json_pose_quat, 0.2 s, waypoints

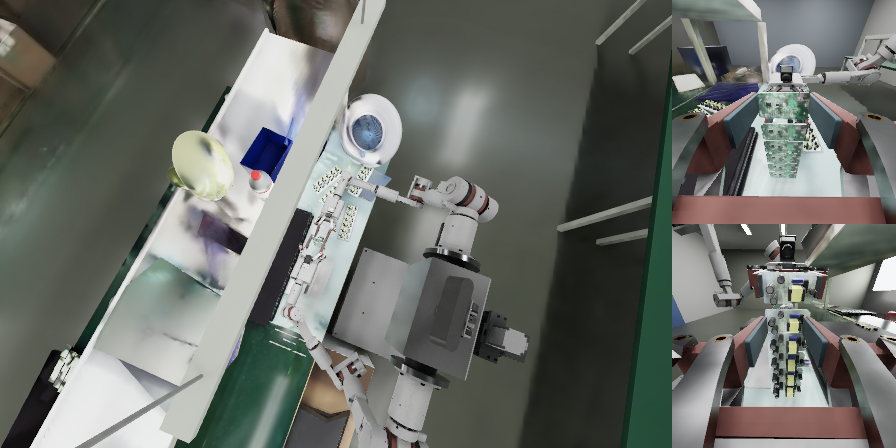R 438 -145 175, 0 100 0, 100 0 0, 41. L 442 -128 216, 1 -98 -21, -100 -1 2, 53. Camera 292 60 1418, 8 -23 -97, -93 -36 0
{"right": {"position": [0.438, -0.145, 0.175], "rotation": [0.501, -0.501, -0.500, -0.499], "gripper": 0.041}, "left": {"position": [0.442, -0.128, 0.216], "rotation": [0.445, 0.558, -0.544, 0.441], "gripper": 0.053}}

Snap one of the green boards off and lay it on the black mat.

{"right": {"position": [0.438, -0.145, 0.177], "rotation": [0.500, -0.498, -0.501, -0.502], "gripper": 0.000}, "left": {"position": [0.452, -0.096, 0.215], "rotation": [0.377, 0.597, -0.592, 0.390], "gripper": 0.012}}
